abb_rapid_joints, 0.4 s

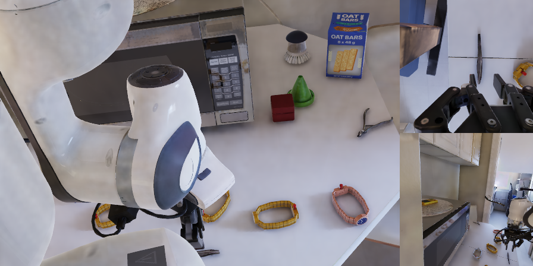R joints 29 2 -30 -171 4 172 77, 313 -9 63, 0 0 -100, 98 18 0, 34. Camera -101 -184 691, 71 23 -66, 17 -97 -15
MoveAbsJ [29.2,2.0,-29.6,-170.5,4.2,172.3,77.2], vmax, fine, tool0;
g_MoveTo 33.9;

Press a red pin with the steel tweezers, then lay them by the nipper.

MoveAbsJ [15.6,12.2,-7.2,-166.7,36.7,178.3,52.4], vmax, fine, tool0;
g_MoveTo 25.7;
